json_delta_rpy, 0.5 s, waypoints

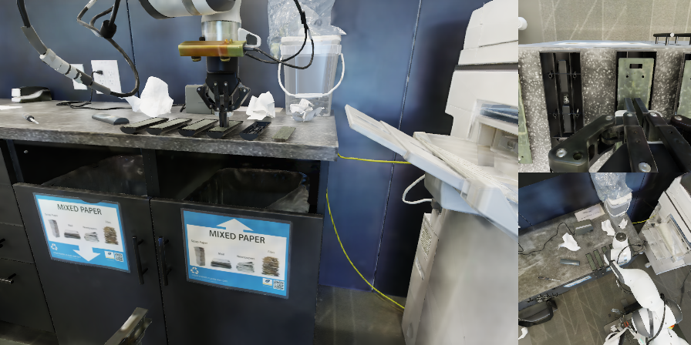R 715 -33 29, -1 0 -100, 2 100 0, 8. Camera 26 -262 149, 92 19 -33, 20 -98 1

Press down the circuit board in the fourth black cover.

{"arm": {"position": {"x": 2.0, "y": -2.7, "z": 28.8}, "rotation": {"roll": 0.0, "pitch": -0.2, "yaw": 0.4}}}
